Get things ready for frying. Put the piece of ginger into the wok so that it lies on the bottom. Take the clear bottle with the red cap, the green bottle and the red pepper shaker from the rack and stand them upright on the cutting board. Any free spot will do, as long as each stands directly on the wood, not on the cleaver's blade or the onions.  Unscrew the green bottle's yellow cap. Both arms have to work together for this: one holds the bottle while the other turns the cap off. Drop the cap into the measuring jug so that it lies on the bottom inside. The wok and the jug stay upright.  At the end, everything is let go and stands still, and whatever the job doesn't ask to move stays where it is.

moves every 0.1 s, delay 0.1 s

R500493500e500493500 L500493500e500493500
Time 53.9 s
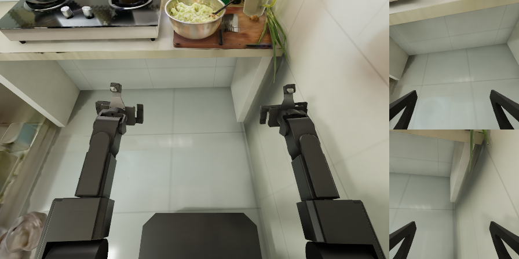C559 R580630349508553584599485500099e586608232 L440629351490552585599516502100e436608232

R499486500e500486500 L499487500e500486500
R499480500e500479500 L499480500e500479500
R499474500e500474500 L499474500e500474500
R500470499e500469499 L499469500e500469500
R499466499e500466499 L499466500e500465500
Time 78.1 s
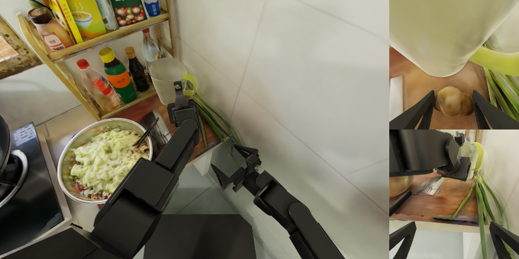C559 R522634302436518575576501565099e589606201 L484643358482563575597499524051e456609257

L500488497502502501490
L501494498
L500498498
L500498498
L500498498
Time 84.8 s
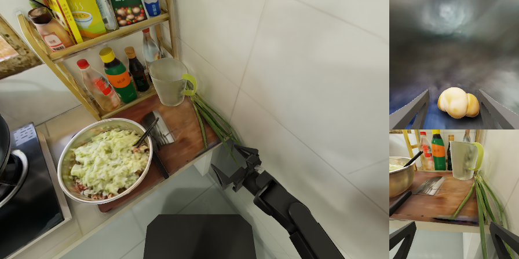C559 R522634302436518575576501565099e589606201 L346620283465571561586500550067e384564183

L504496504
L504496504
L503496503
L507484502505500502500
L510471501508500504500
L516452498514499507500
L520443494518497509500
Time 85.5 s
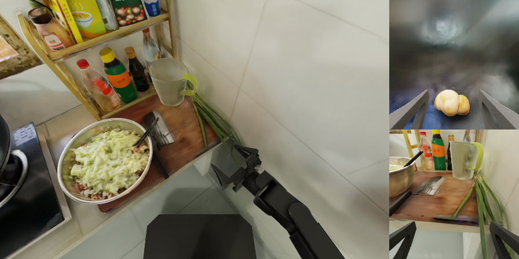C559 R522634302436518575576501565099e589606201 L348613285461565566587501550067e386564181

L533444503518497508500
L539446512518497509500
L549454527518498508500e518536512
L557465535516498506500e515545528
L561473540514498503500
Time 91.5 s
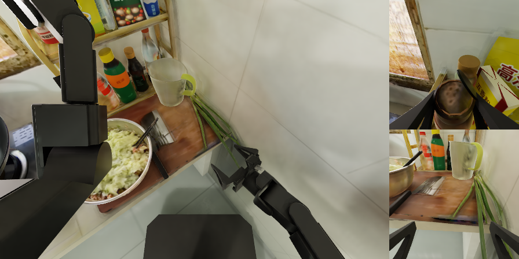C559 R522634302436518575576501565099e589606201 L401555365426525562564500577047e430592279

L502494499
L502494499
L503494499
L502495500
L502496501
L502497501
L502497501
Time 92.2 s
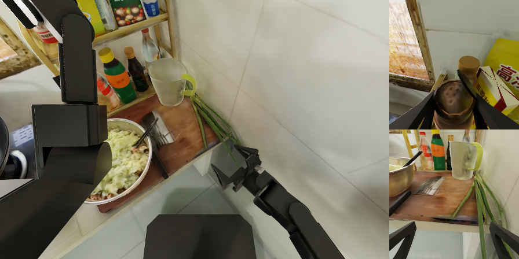C559 R522634302436518575576501565099e589606201 L402554365426525562564500577047e430592279

L501498500
hold
hold
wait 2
L511499491
L522499482
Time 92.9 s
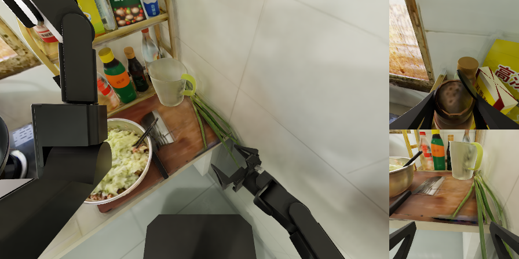C559 R522634302436518575576501565099e589606201 L402553365425525562564500577047e431592278

L541501470
L555506463500503498490
L568513470501510497490
L568516477501513497490e550526472
L567526486500516498490e544524468
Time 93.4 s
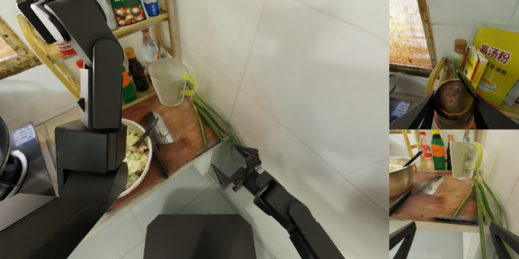C559 R522634302436518575576501565099e589606201 L423553351428522565567502574047e439600272

L569535494500520495490
L566536498498521499490
L563535498498519499490
L567535498499520498490
L569536498498520498490e503506484
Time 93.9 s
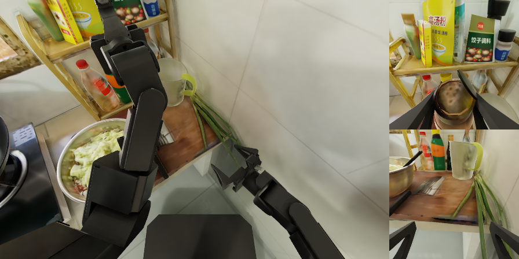C559 R522634302436518575576501565099e589606201 L454567349454522586588501547047e451608258

L564544498497519499490e497504487
L560548501497518501490
L539563501496512502490
L530574502495509501490
L514582502494504502490
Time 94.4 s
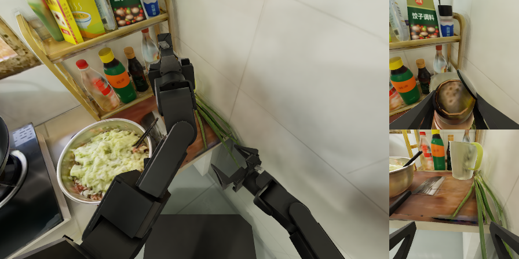C559 R522634302436518575576501565099e589606201 L483586350482519597598497519047e452611251

L503584502494501503490e495503485
L497581501494499502490e496501490
L496574501495499503490
L498560500495499502490
L498550498494499501490
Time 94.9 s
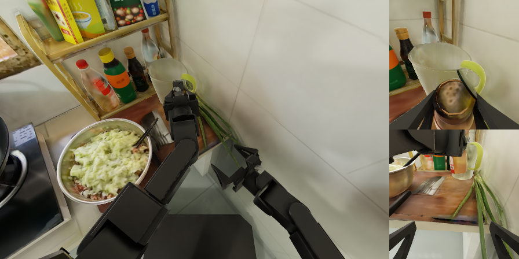C559 R522634302436518575576501565099e589606201 L486617352485520597599499516047e451613245

L497536498496498500490
L500529497496498499490
L503521496496499498490e503499501
L502514496497499498490e501499501
L503507497
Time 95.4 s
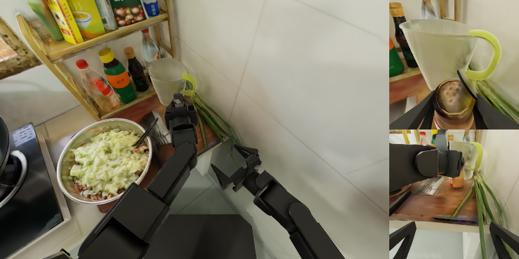C559 R522634302436518575576501565099e589606201 L484629352484523596599499517047e451613245

L501507498
L501507498
L501507498
L501505498
L501503499
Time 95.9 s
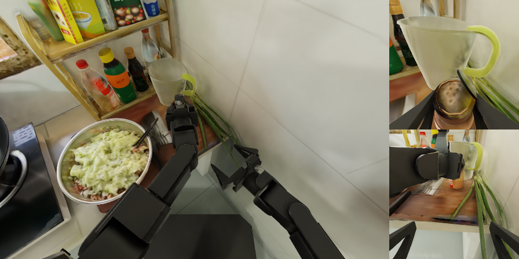C559 R522634302436518575576501565099e589606201 L485631352484524596599499517047e451613245

hold
hold
hold
hold
L499499500500500500520
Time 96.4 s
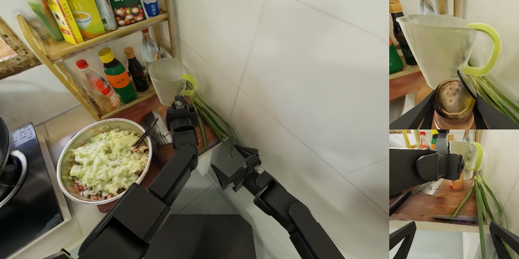C559 R522634302436518575576501565099e589606201 L485631352484524596599500517047e451613245

L500499500500500500520
L500499500500500500518
hold
hold
hold
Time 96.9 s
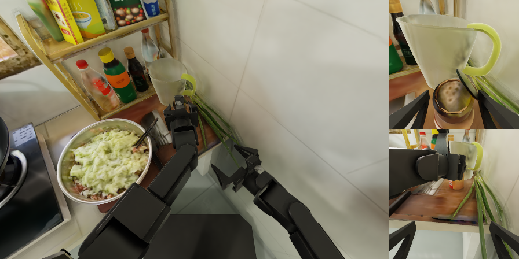C559 R522634302436518575576501565099e589606201 L485631352484524596599500517065e451613245

hold
L500485500
L501472499
L505445500503501500500
L503431500503501500500
L495429503507500499500
L489436502510500499500
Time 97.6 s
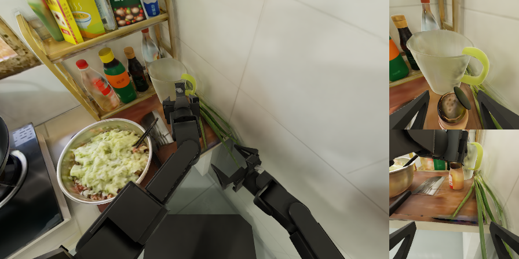C559 R522634302436518575576501565099e589606201 L485616350483528595598501517065e449612246

L473458498510499502500
L461470497512498503500
L443482497513495503500
L431492495514494503500
L424497494515493505500
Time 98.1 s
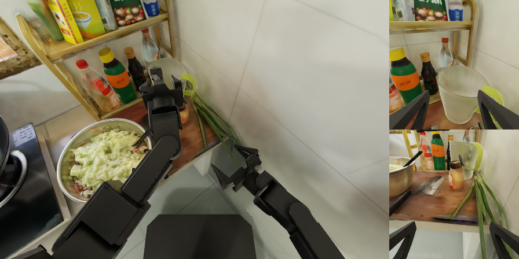C559 R522634302436518575576501565099e589606201 L470599350480507598598499520065e437610246

L424497495515493505500
L432499504512494504500
L437504511510494505500
L449509523506495504500
L459512532502496503500
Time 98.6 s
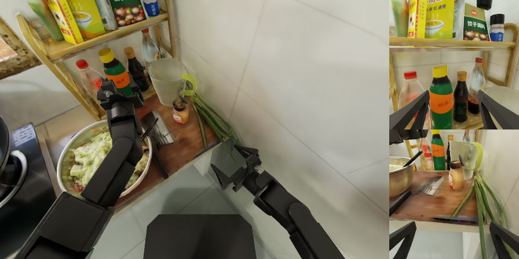C559 R522634302436518575576501565099e589606201 L439599352473482594596498527065e423608239

L474505531502497502500
L480506524500497502500
L489506512
L492503504
L495499501
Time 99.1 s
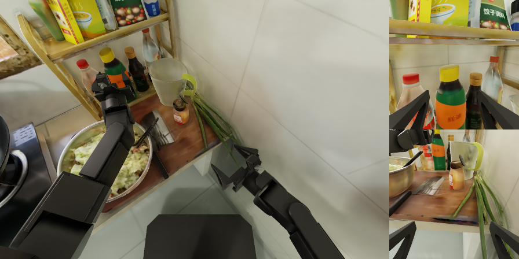C559 R522634302436518575576501565099e589606201 L431602362471479593596500529065e422605246

L496498501
L496498501
L496498501
L497498501
L498498501
L499498500
hold
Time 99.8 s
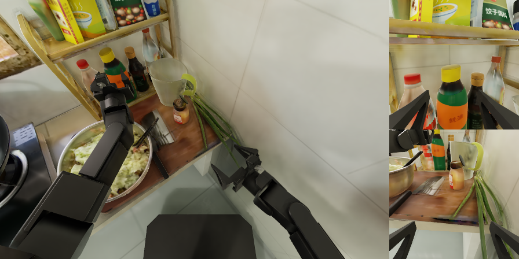C559 R522634302436518575576501565099e589606201 L430602363470479593595500530065e422605247

hold
L494503509
L489508519
L484506529
L484503534
L487498533
L488497531
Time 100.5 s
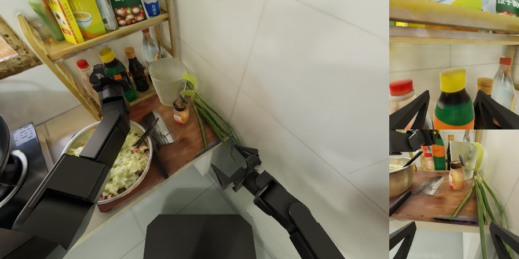C559 R522634302436518575576501565099e589606201 L425603374471478593595499530065e421602256

L492498523
L494500517
L499502508
L501503503
L504503500
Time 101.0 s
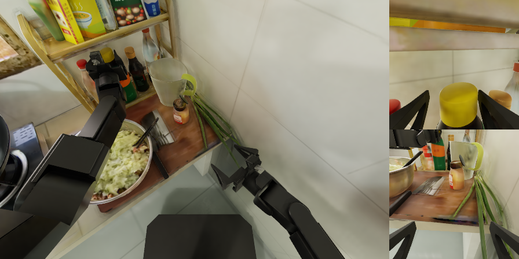C559 R522634302436518575576501565099e589606201 L420601383470478593595501531065e421597265

L504502500
L504501500
L504501500
L504501500499501499460
L504501500499501499460
L502500499500500500460
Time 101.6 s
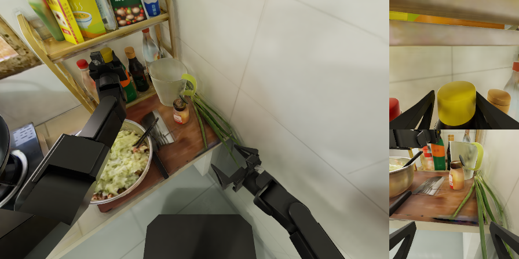C559 R522634302436518575576501565099e589606201 L421602384471479593595500530047e422598265

L501498500500500500460
L502499500500500500460
L501499500500500500460
L501488500
L501476500
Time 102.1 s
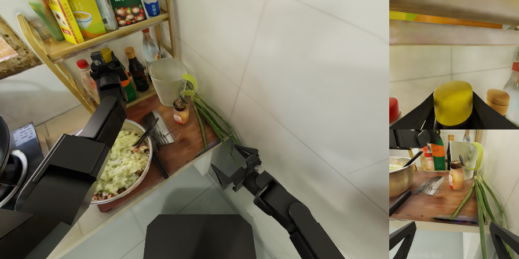C559 R522634302436518575576501565099e589606201 L421602384470480593595500531042e422598265

L502469499
L503463499505502501490
L500465501506502502490
L500466502507501503490
L500470502506501503490
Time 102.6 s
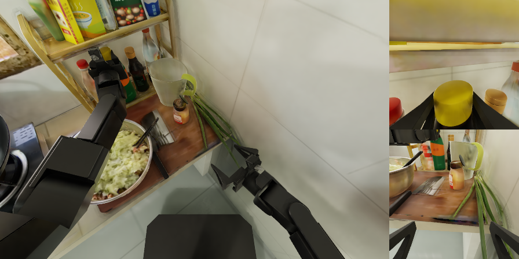C559 R522634302436518575576501565099e589606201 L422600383469486594595499531042e421598264

L499472503506501502490
L500472503506501502490
L499472502506501502490
L499475503506501502490
L497482503504500502490
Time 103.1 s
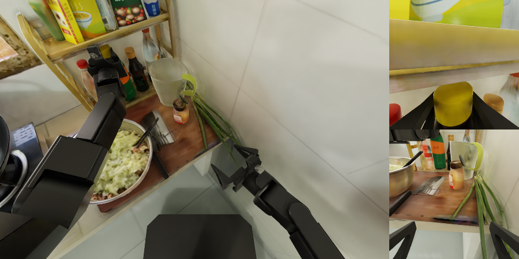C559 R522634302436518575576501565099e589606201 L422597383470483594595499531042e421598264

L499489502
L500494501
L500497500
hold
hold
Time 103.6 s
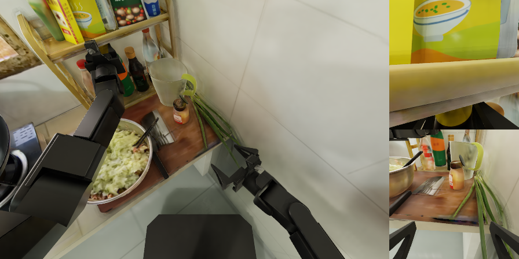C559 R522634302436518575576501565099e589606201 L422593383470480593595499530042e420598264

L511498491500502500490
L521498481500504500490
L539499466500508500490
L551503456499510500490
L551493455500514499490
L545481460501516498490
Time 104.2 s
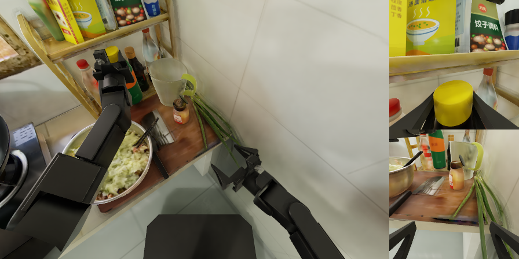C559 R522634302436518575576501565099e589606201 L436593371480482596598501520042e418601254

L533458466503521499490
L526445469502525499490
L523440468503527500490
L524442467503528499490
L526454469502527499490e471478493
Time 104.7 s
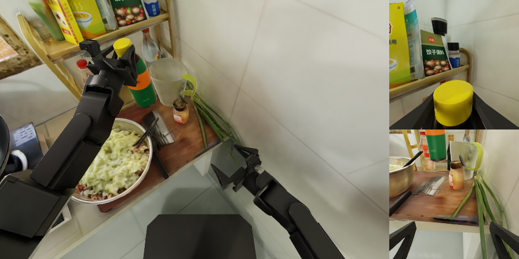C559 R522634302436518575576501565099e589606201 L455574355524482595597499476042e403595245

L524461472502526500490e477479498
L524473477501525498490
L526482478502525499490
L529495479500525499490
L532506481498526499490
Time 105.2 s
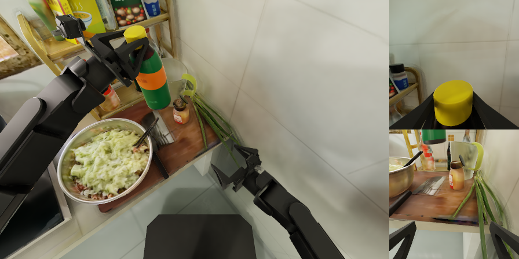C559 R522634302436518575576501565099e589606201 L472559338569478569571502430042e392584247

L531512485496525500490
L529511488496525500490
L528513489497525499490
L527517492496524499490
L524530497495523498490
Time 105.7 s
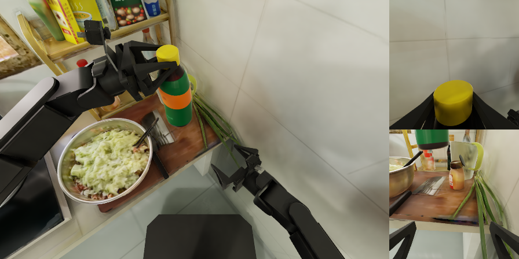C559 R522634302436518575576501565099e589606201 L490562324595481524525505403042e392579259

L521538499495523497490
L512554507494520499490
L505564513494518499490
L503557517492513497490
L505541519491508495490
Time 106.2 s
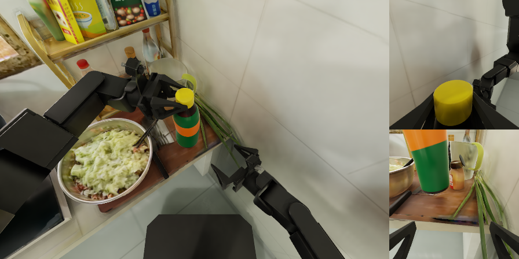C559 R522634302436518575576501565099e589606201 L496587317596487476477505403042e405581273

L505516514493504492490e519494521
L506509508496502494490e503481522
L503515502498502499490
L498524501496499502490
L497517502495498500490
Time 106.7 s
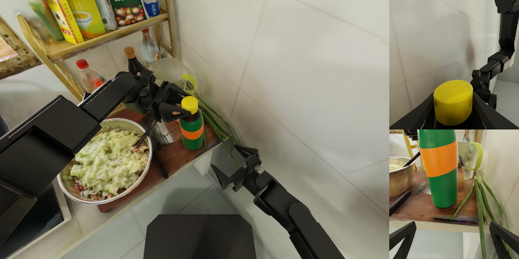C559 R522634302436518575576501565099e589606201 L498596320593481468468504405042e414580282

L500507502496498499490e501499501
L502504502496498499490
L500504503496498499490
L500504503497497499490
L500504503497497499490
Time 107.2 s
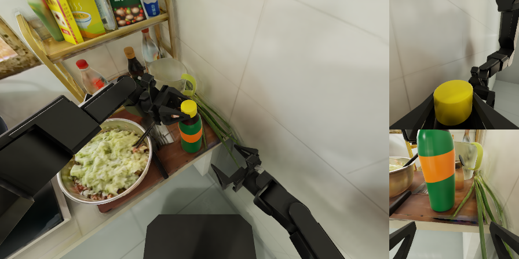C559 R522634302436518575576501565099e589606201 L498598320593481468468502405042e414579283

L500504502497498499490
L500503501
L500504500
L501503499
L501503499
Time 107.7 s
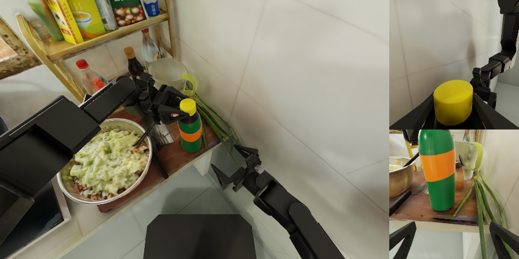C559 R522634302436518575576501565099e589606201 L497598321593480470470501405042e414579283

L501503499
L501503498
L502502498
L502502498
L501501498
L501501498
L501501498
L501501499
hold
R490501508502494501500
R481502515503488502500
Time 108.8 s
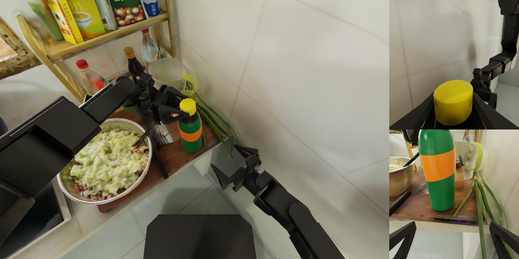C559 R521633302435517574575501566099e589606203 L497598321593479471470501404042e414579283

R471506528504483502500
R466507533505482503500
R464511532502488501500
R465513529499495499500
R462508521
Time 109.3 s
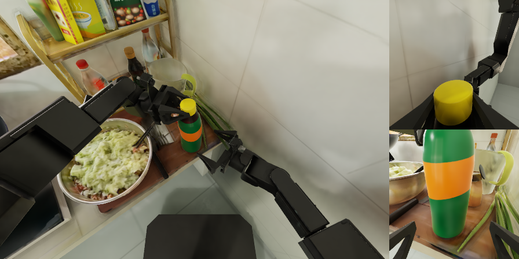C559 R507635315419509558558498582099e587610226 L497598321593479471470501405042e414579283

R463506517
R474503515
R481502513
R489502507
R494501503
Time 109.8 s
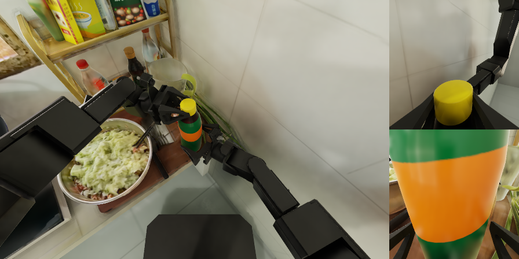C559 R494637322418509556556500583099e578612235 L497598321593479471470501404042e414579283

R496500501
R496499501
R496499501
R496499501
R497499501501500500460
R497498501501500500460
R499499500500500500460
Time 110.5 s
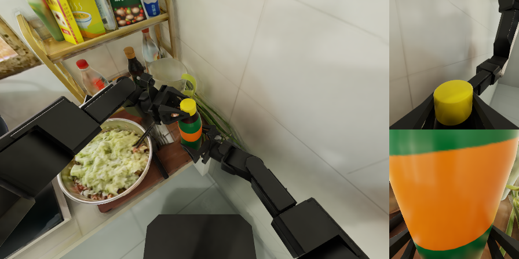C559 R493638322418510556556499583078e577612236 L497598321593478471470501404042e414579283

R499498500500500501460
R499498500500500501460
R500499500500500500460
R499499500
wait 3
L500499501500493500490
L500499501500487500490
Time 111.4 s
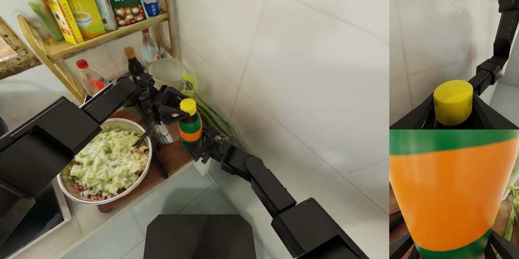C559 R493638322418509556556499583070e577612236 L498598321594479472472500404042e414581280

R499498500 L498499500501479499490
L498498501501474500490e484525450
R500498499 L497499500502473499490e484521448
R499499497 L495498500503475502490
R499499497 L495497500501473501490
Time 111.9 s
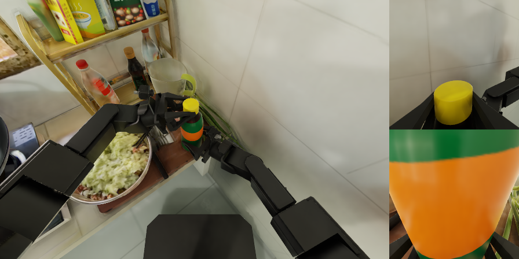C559 R494638323418510557557499582070e577612236 L499598323597477512512499401042e411594259

R499499497 L494497500501473501490
R499499498 L495497500501473501490
R500499498 L496497500501473501490
R500498499 L495497501501473501490
L494497501500473501490
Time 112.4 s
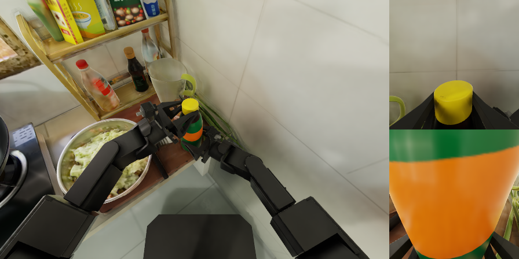C559 R493638323418510556557499582069e576612236 L498598324579478557559500419042e417606233

R501498500 L494497502500472500490
R501498500 L494497502500472500490
R501498500 L493496503500472500490
R501498500 L493496503500472500490
R501498500 L492496504500475499490
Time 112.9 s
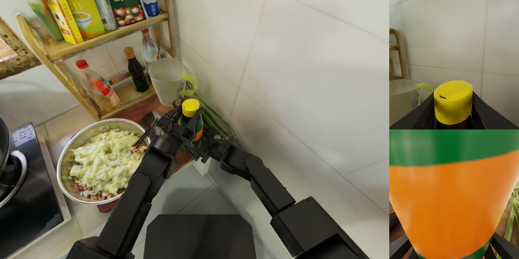C559 R493638323418510556556499583069e576612236 L498598324542479588590501457042e439613215

R501498500 L492495504500478499490
R501498500 L493493504501484499490
R501498501 L494493504501488499490e509500505
R502498501 L495488505501494500490e492501512
R502499501 L499485504
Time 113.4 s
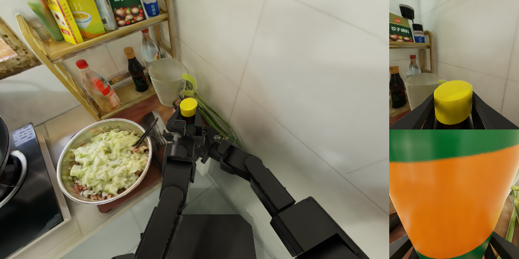C559 R493638323418510556556499583069e576612237 L495598324511480597599498488042e457614208

R502499501 L497486504502501502490
R501498501 L497486504503501501490
L497488504504501501490
L496488504504500501490
L496489504503500501490
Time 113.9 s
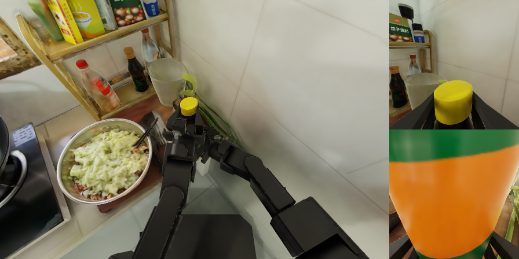C559 R493638323418510556556499583069e576612236 L496597324512481597599498488042e455614209

L497488504503500501490
L497490504
L497492503
L497494502
L498494502
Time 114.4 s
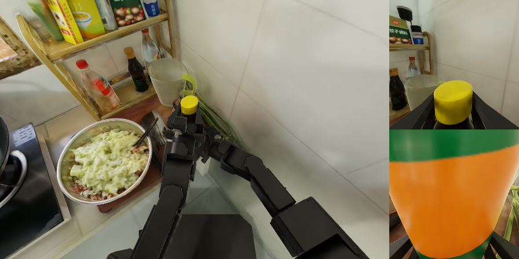C559 R493638323418510556557499582069e576612236 L496596325513480597599499487042e455615210

L498494502
L498495501
L498496501
L498496501
L498496501
L499497501
L499498501
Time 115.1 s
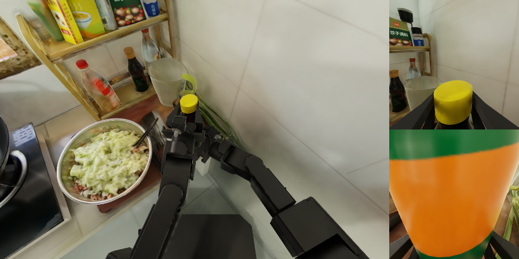C559 R493638323418510556557499582069e576612236 L496595325513479597599499487042e454615211

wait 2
L499485500
L499471500
L499457504503502499490
R500502499 L497446509505503498490e485501529
R500507498498500499532 L490451524506506498490e470500545
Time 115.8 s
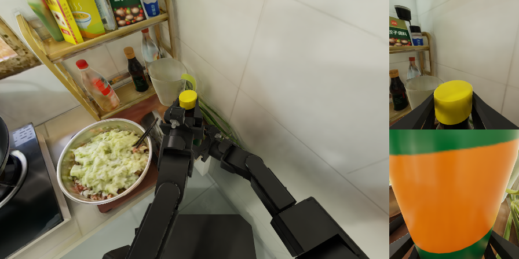C559 R493637323418509556557499582069e576612236 L494588327513484598599499487042e452614214

R499502501499500500532 L491474531504512501490
R499502502499500499528 L483495545501512503490
R500505502499501499508 L474505559499511502490
R512504494 L469517566498506503490
R523503485 L469527566498501503490
